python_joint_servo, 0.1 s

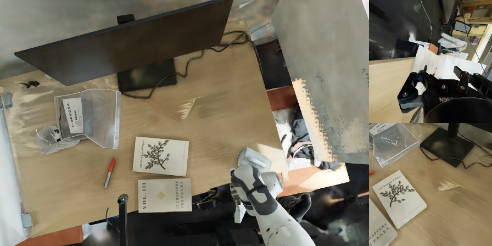R joints -19 32 12 -132 59 116 -81, 405 151 123, -20 86 -47, -26 41 87, 84. Camera 617 168 1408, 9 0 -100, -11 -99 -1
arm.servo_j([-0.331, 0.559, 0.214, -2.297, 1.033, 2.030, -1.422])
arm.gripper.move(0.084)

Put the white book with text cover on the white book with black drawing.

arm.servo_j([-0.345, 0.653, 0.224, -2.359, 1.231, 2.113, -1.410])
